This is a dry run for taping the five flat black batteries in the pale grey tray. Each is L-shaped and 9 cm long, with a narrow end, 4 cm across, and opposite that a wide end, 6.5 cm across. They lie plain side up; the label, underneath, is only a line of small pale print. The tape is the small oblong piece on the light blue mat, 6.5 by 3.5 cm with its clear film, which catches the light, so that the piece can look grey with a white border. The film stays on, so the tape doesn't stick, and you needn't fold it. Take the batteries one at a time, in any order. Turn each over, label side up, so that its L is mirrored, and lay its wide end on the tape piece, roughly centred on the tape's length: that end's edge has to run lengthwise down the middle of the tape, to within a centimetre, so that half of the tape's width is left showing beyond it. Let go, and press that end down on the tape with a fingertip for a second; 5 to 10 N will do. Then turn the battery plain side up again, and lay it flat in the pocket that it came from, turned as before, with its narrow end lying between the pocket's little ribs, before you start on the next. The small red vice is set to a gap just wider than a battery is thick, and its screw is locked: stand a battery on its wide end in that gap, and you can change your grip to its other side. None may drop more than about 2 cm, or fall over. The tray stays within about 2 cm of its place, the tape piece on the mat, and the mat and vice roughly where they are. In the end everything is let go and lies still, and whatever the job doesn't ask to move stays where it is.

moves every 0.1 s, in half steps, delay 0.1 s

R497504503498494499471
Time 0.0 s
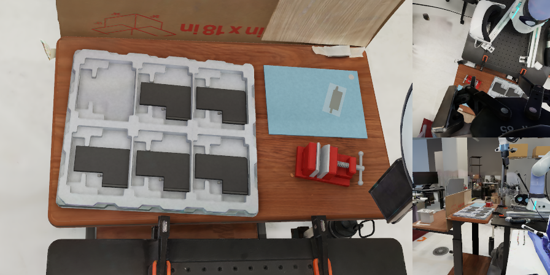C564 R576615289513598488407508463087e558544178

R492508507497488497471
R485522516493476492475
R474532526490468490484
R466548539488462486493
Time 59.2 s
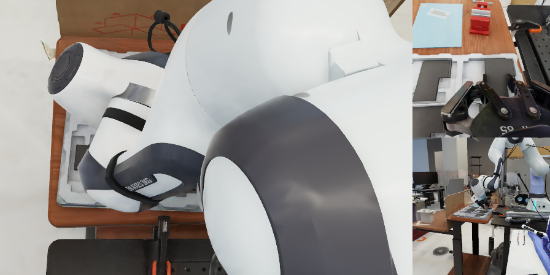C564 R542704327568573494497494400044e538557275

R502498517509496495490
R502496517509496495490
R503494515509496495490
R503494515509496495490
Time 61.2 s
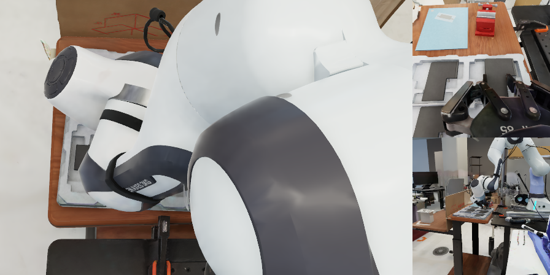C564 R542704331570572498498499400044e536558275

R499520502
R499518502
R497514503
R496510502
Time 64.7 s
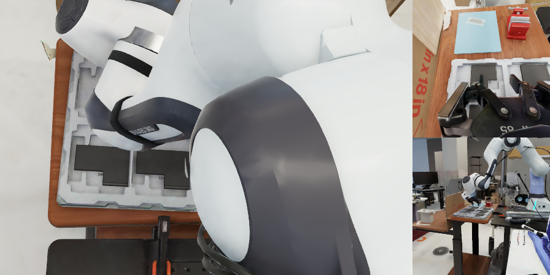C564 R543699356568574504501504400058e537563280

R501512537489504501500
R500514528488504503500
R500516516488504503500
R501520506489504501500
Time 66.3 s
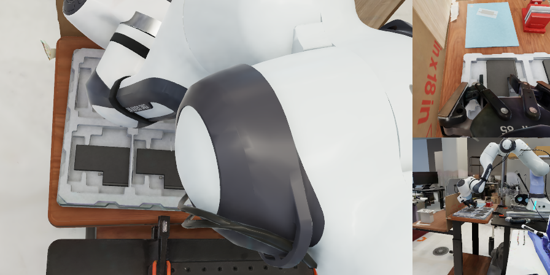C564 R543706364568574502501502400058e536573287

R499508492493504502500
R499506492493502502500
R499506492493502502500
R501504493
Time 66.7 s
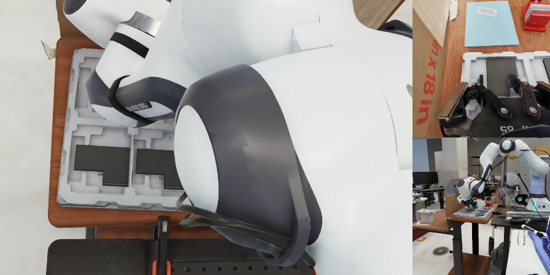C564 R543707364567574501500501400058e536573287

R501500496
hold
hold
hold
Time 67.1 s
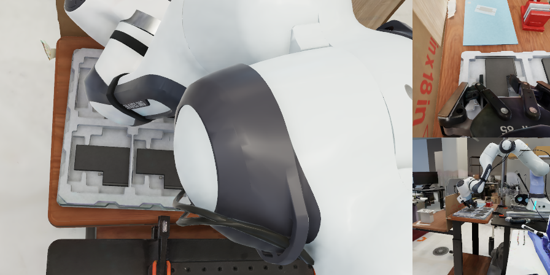C564 R543708364567574499500499400058e536574287

hold
hold
hold
R498498499500500500460
R498498499500500500460
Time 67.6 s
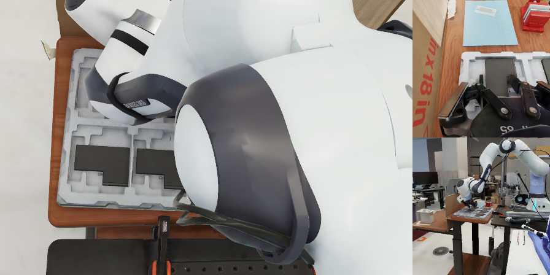C564 R543707364567574499500499400056e536574287

R498498499500500500460
R498498499502500501460
R498498499502500501460
R498498499502500501460
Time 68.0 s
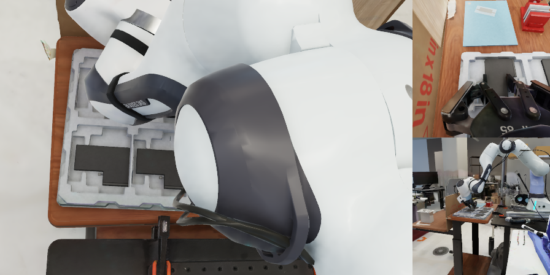C564 R543707364567574499500499400043e536574287

R498494499502500501460
R498490499
R498478499
R498466499
R503448497501500508490
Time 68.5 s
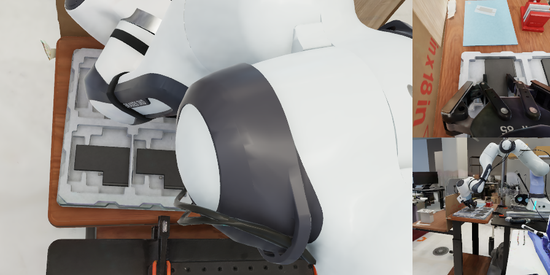C564 R543707364567575499500499400043e537573287

R508432493502502517490
R520416485502502532490
R529406477505502545490
R546404462505502555490
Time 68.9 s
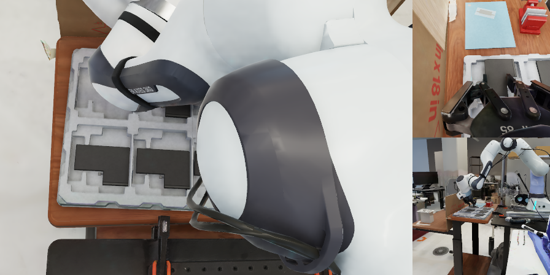C564 R543700365560580498498499400043e541568284

R558404449505502558490
R568414437506500556490
R571426431507500555490
R550448438507498542490
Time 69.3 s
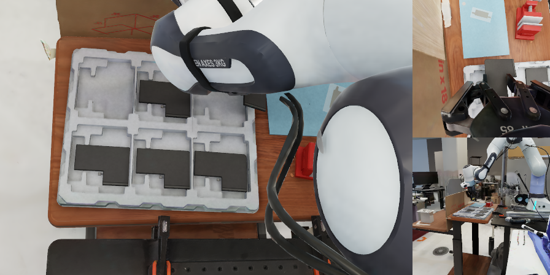C564 R551688362535594497495499400043e553554273

R550460438507500542490
R550468438509500546490
R558476437510500552490
R574480439512502553490
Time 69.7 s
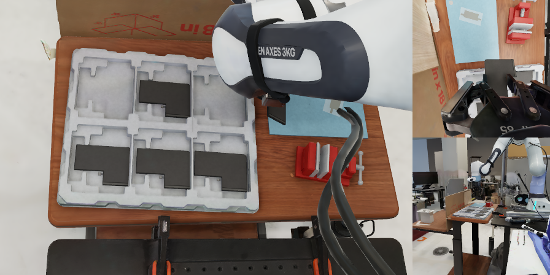C564 R559683354511599497494498400043e562546263

R583484438512502553490
R583486441512502553490
R581490444513502551490
R576490443510502552490
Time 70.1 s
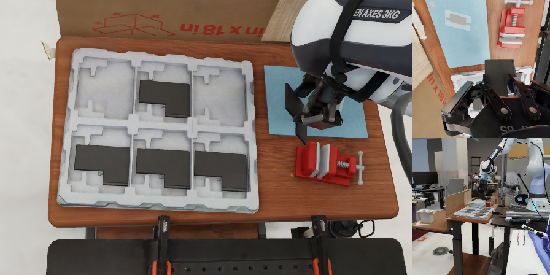C564 R573682346477597501491499400043e570543255

R568490447507502552490
R558490454506502551490
R538492474506502538490
R531496487504502539490
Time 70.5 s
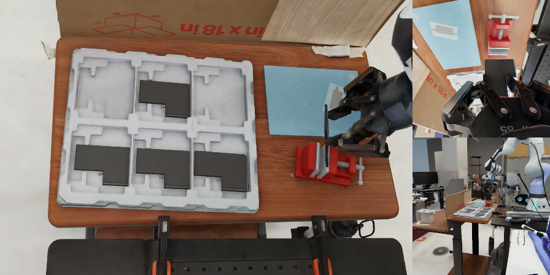C564 R582680337456590504490499401043e577543252

R523500493505502542490
R517502498502502535490
R520504501504502539490
R519504502505504542490
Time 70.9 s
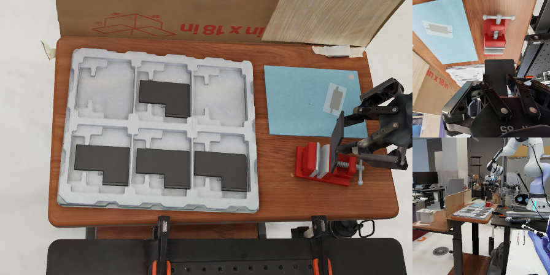C564 R585679335440580506489499401043e584546252

R515504504504504537490
R513506506503502528490
R511512506502502517490
R506514505501500508490
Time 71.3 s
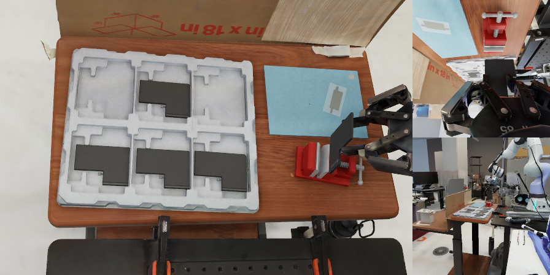C564 R586679335428569508488499401043e592551253

R505518504
R504520501
R506522499
R506524499
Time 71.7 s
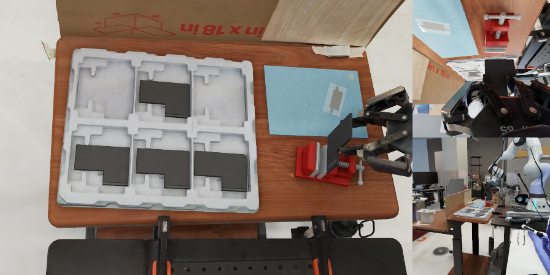C564 R586681335426566508488499401043e594553254

R507524501
R509526502
R510522500
R512520502
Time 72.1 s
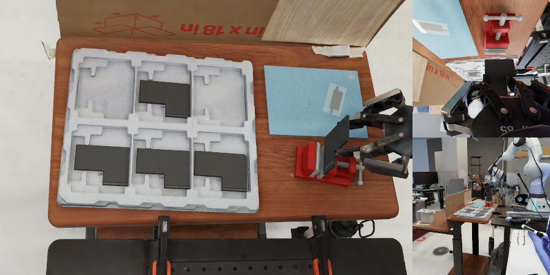C564 R585683335425565508488499401043e595554255

R512516502
R513514500
R513514500
R513514500
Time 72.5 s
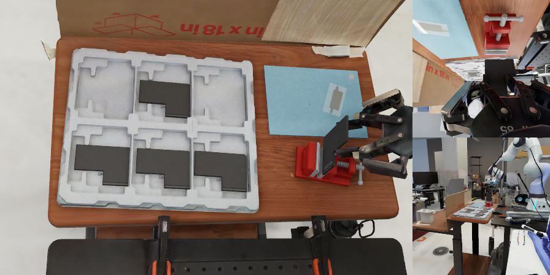C564 R585683335425565508488499401043e596554255

R510514500
R506510502
R502506501
hold
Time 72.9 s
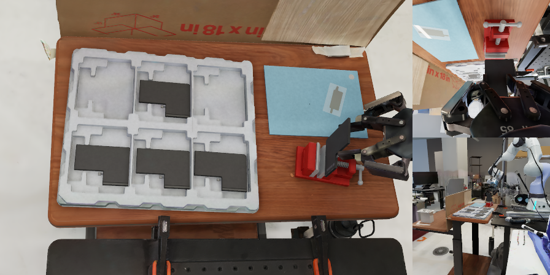C564 R587685335426566508488499401043e596555256

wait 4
R500502500
R500504500
R500510500
R500518500501502498490
R500524500
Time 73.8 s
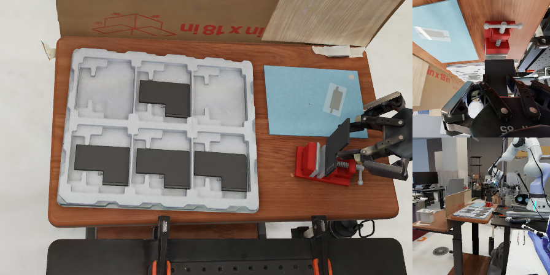C564 R587686335426567508488499401043e596555256

R497526500
R497526497
R494520498
R498520499
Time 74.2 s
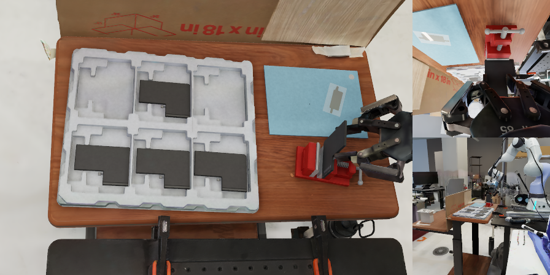C564 R587688336426567509487499401043e597556257

R501522498
R504520498
R501518498
R501514498
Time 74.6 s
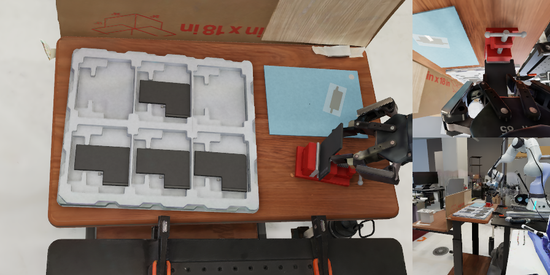C564 R586691335426567509487499401043e597557258

R500510500
R502506501
hold
hold
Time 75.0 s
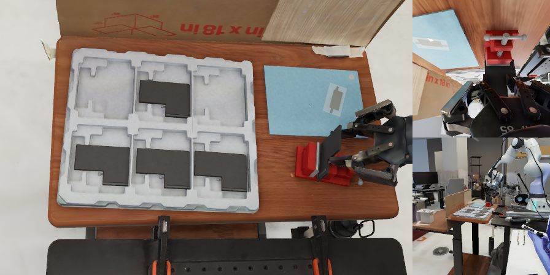C564 R586692335426567509487499401043e598558258

hold
R502502501500500500535
R500502500500500500535
R501500498501500498535
R501500498500500497527
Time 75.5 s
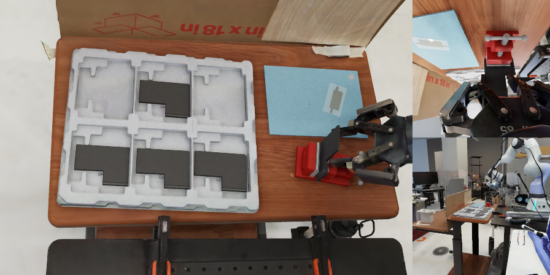C564 R587692336426567509487499401055e598558259

R498500499497500485519
R497500497495500471510
R495496493493498458500
R493488484489498450500
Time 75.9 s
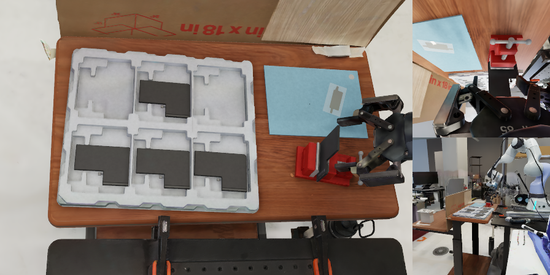C564 R588694338431572511486502401079e596557259

R492482475487498443500
R494478469486500440500
R496480466485502439500
R498482465486502440500
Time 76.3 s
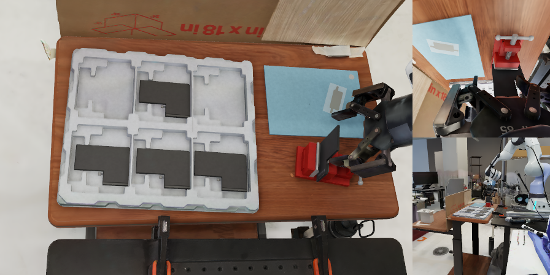C564 R587694340451587507488502401079e586551259

R500486464488502439500
R501488467489504440500
R501490470491504441500
R501488473492504443500
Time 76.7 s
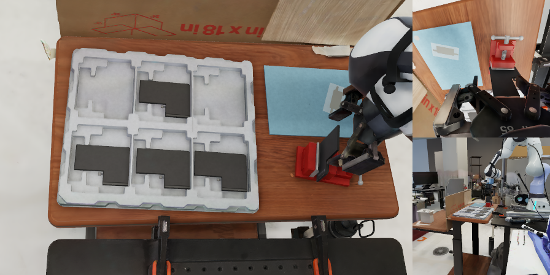C564 R587693338478598502489500401079e575546258

R502488476492504443500
R500488477494504444500
R499488482495506445500
R498488483495506445500
